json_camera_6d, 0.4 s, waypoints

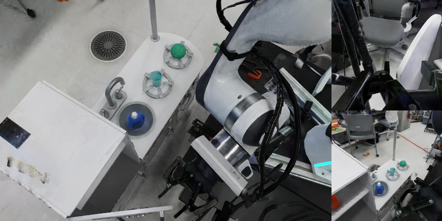R 10 225 647, -71 70 11, -66 -71 25, 53. Camera 1081, 0 -35 -94
{"arm": {"position": [0.010, 0.225, 0.647], "rotation": [-0.252, -0.106, -0.962, -0.657, -0.711, 0.251], "gripper": 0.053}}

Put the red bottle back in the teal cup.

{"arm": {"position": [0.031, 0.188, 0.650], "rotation": [-0.254, -0.110, -0.961, -0.675, -0.691, 0.258], "gripper": 0.053}}
